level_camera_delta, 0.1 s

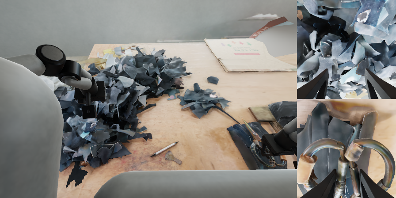R 455 546 242, -1 100 0, -100 -1 -8, 31. L -215 436 410, -7 96 26, -98 -3 -18, 52. Base. Camera 628, 0 72 70, 100 0 0

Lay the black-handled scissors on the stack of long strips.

R516506496499500500469 L500500500500500500502 B500500500
